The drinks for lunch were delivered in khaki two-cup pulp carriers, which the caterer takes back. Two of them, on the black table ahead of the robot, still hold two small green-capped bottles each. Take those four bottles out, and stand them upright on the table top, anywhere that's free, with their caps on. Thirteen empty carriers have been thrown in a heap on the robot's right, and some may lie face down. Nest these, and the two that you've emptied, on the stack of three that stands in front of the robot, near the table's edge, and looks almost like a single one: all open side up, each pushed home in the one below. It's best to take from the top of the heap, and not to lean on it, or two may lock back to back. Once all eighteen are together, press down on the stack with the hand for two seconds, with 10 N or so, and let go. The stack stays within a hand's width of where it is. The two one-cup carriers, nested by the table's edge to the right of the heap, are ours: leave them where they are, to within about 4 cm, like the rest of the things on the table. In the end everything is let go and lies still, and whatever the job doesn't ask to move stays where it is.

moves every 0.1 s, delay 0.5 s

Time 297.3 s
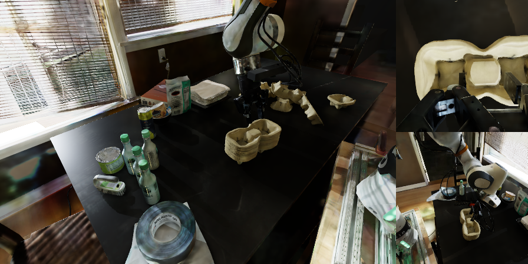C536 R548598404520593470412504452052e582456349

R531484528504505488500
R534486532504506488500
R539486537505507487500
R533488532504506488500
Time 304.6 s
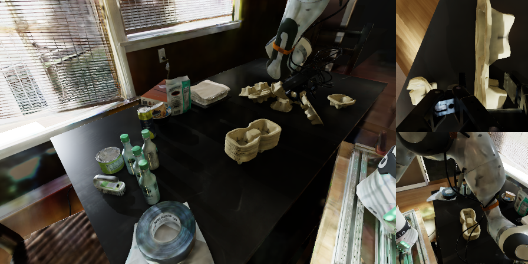C536 R630617464562578489423563511052e576486384

R505510510502498499500
R503508510502498500500
R503507511503498500460
R503507511503498500460
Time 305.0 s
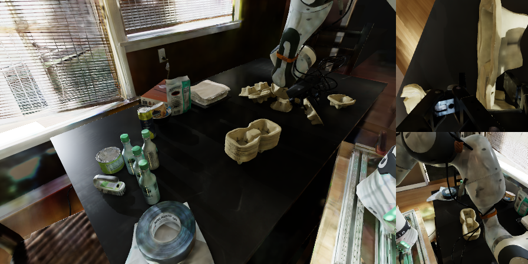C536 R635623463562578489423563511052e577490386

R504506509502499499460
R505505506501499499462
R504503505501500499472
R503501504501500499483
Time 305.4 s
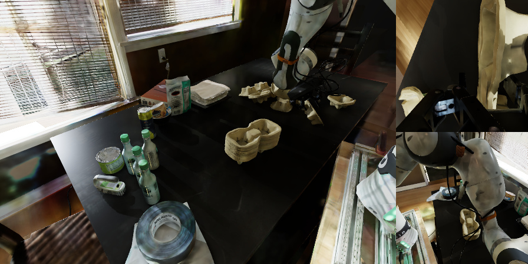C536 R636625463562578489423563511050e577491387

R501500502500500500493
hold
hold
hold
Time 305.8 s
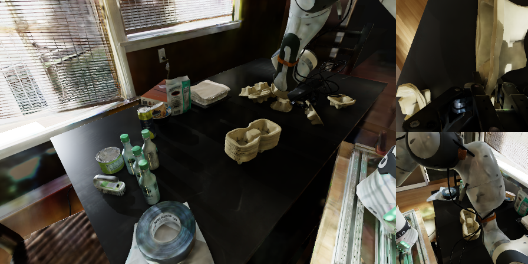C536 R636627465562578491423563511008e577493388

R499492499
R499484498
R499473498
R497464496
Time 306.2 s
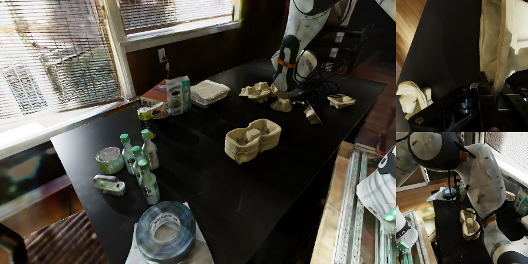C536 R637627466563577492423563511005e577494388

R495456493
R494453489
R495453485497500501496
R495455482496500501496
R497467481496500501496
R497478481496499500496
